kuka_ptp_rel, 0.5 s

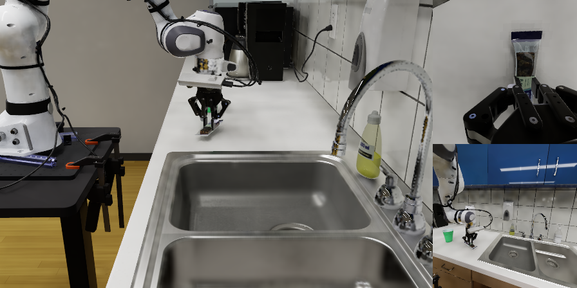R joints 5 21 7 -134 -5 155 -56, 502 116 29, -1 1 -100, -94 34 1, 22. Camera 513 -1184 454, 1 94 -35, 100 -1 0

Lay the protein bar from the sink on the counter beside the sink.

PTP_REL {A1 0.06, A2 0.74, A3 0.00, A4 0.07, A5 -0.32, A6 0.65, A7 0.32}
GRIP(0.5)
